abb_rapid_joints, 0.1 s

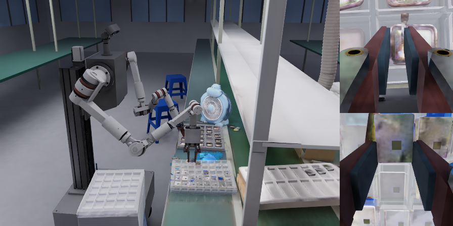R joints 144 -77 -108 -76 27 124 -76, 526 -290 55, 0 1 -100, 100 6 0, 28. L joints -103 -98 152 -111 14 111 -53, 461 87 38, 41 -3 -91, -5 -100 1, 11. Camera 559 -1774 866, -10 93 -34, 99 10 0
T_ROB_R: MoveAbsJ [143.8,-77.4,-107.7,-75.9,27.4,124.4,-76.2], vmax, fine, tool0;
T_ROB_R: g_MoveTo 28.0;
T_ROB_L: MoveAbsJ [-102.7,-98.4,152.1,-111.3,14.4,110.6,-53.5], vmax, fine, tool0;
T_ROB_L: g_MoveTo 11.1;

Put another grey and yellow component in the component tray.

T_ROB_R: MoveAbsJ [143.2,-77.4,-107.9,-75.6,27.3,123.6,-76.1], vmax, fine, tool0;
T_ROB_R: g_MoveTo 17.6;
T_ROB_L: MoveAbsJ [-102.1,-97.6,151.9,-110.5,14.3,109.1,-53.4], vmax, fine, tool0;
T_ROB_L: g_MoveTo 10.2;
